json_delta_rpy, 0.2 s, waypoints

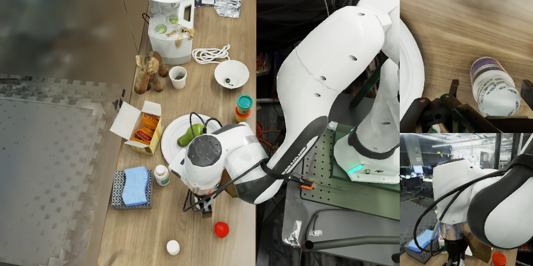R 451 288 52, 0 1 -100, -42 91 1, 72. Camera 387 543 1000, 12 -43 -89, -97 -26 0

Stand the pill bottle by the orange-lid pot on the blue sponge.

{"arm": {"position": {"x": -0.8, "y": -0.7, "z": 0.8}, "rotation": {"roll": -0.5, "pitch": -0.3, "yaw": 0.4}, "grip": 0.38}}
